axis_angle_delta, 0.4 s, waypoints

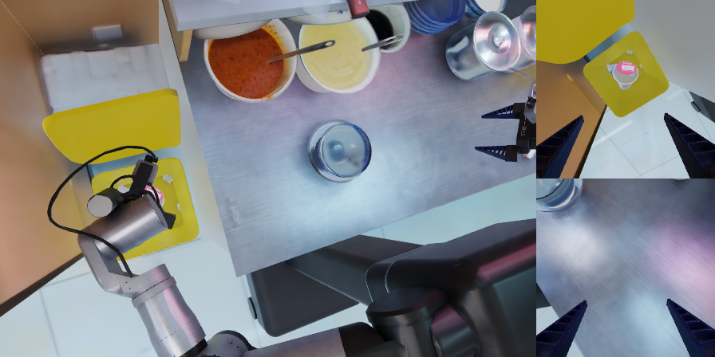R 243 -356 140, 28 51 -81, 73 -66 -17, 103. L 284 541 1, 16 -10 -98, -53 -85 0, 102. Camera 278 495 887, -1 -30 -96, -25 -92 29

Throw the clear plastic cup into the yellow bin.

right position: 0.0 0.0 0.0; gripper: 10.3
left position: -0.4 0.2 -0.2; rotation: 0.14 0.90 0.42 0.6; gripper: 10.3
